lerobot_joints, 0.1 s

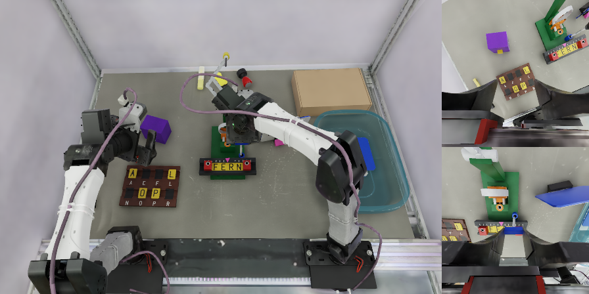R joints 45 112 100 -59 18 42, 323 -23 135, 43 0 -91, 1 -100 0, 44. L joints 2 58 57 -47 18 19, 265 276 201, 65 -29 -71, -40 -91 0, 91. Camera -167 8 959, 49 4 -87, 1 -100 -4
{"right_j1.pos": 45.3, "right_j2.pos": 111.9, "right_j3.pos": 100.1, "right_j4.pos": -59.1, "right_j5.pos": 18.4, "right_j6.pos": 41.6, "right_grip.pos": 48, "left_j1.pos": 2.4, "left_j2.pos": 57.6, "left_j3.pos": 56.8, "left_j4.pos": -46.8, "left_j5.pos": 18.3, "left_j6.pos": 19.4, "left_grip.pos": 99}

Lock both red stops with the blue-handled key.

{"right_j1.pos": 44.9, "right_j2.pos": 112.0, "right_j3.pos": 100.2, "right_j4.pos": -58.9, "right_j5.pos": 18.3, "right_j6.pos": 41.2, "right_grip.pos": 36, "left_j1.pos": 2.4, "left_j2.pos": 57.6, "left_j3.pos": 56.8, "left_j4.pos": -46.8, "left_j5.pos": 18.3, "left_j6.pos": 19.4, "left_grip.pos": 100}
